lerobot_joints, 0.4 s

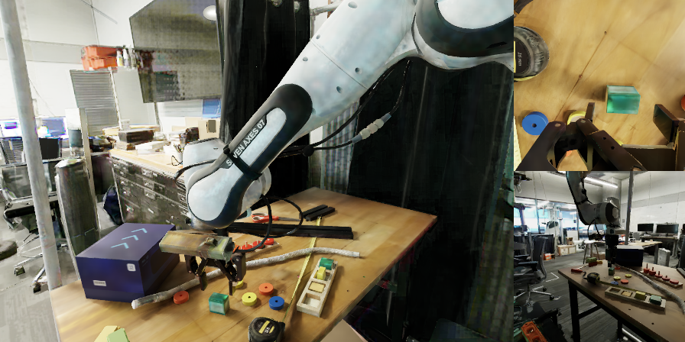R joints 11 19 7 -119 -4 137 81, 558 173 58, -2 0 -100, 88 48 -2, 63. Camera 93 461 471, 71 -65 -25, -68 -73 -5
{"j1.pos": 10.8, "j2.pos": 19.0, "j3.pos": 6.7, "j4.pos": -118.9, "j5.pos": -4.0, "j6.pos": 137.3, "j7.pos": 81.4, "grip.pos": 79}

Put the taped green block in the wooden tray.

{"j1.pos": 11.3, "j2.pos": 21.5, "j3.pos": 6.2, "j4.pos": -119.4, "j5.pos": -4.7, "j6.pos": 141.2, "j7.pos": 82.8, "grip.pos": 79}
